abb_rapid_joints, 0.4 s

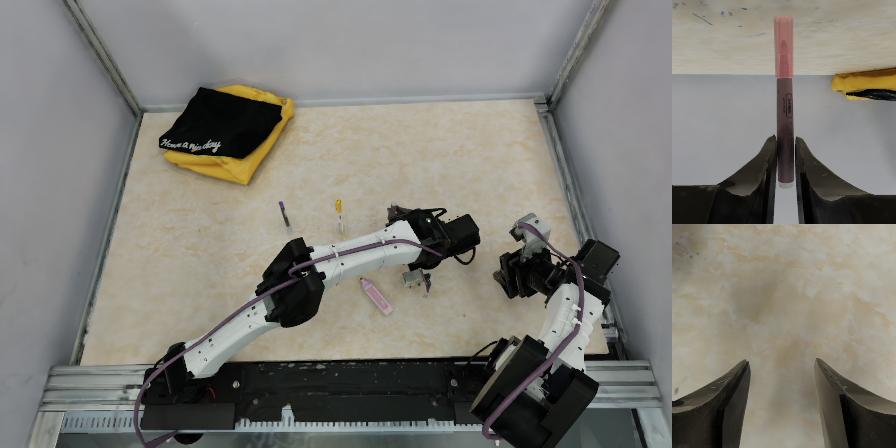R joints -40 55 25 -34 -48 -57, 214 -345 76, 70 38 -60, 47 -88 0, 46. L joints -67 149 136 -72 -44 99, 339 -120 96, 67 20 -72, -28 96 1, 10. Camera -162 -26 962, 49 4 -87, 0 -100 -4
T_ROB_R: MoveAbsJ [-40.3,55.3,25.5,-33.8,-48.4,-56.9], vmax, fine, tool0;
T_ROB_R: g_MoveTo 46.2;
T_ROB_L: MoveAbsJ [-66.5,148.9,136.5,-72.1,-44.5,99.0], vmax, fine, tool0;
T_ROB_L: g_MoveTo 10.5;

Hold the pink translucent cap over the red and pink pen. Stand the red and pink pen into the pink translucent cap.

T_ROB_R: MoveAbsJ [-40.3,55.3,25.4,-33.7,-47.4,-56.9], vmax, fine, tool0;
T_ROB_R: g_MoveTo 46.4;
T_ROB_L: MoveAbsJ [-66.6,148.8,136.4,-72.0,-45.4,98.8], vmax, fine, tool0;
T_ROB_L: g_MoveTo 0.0;
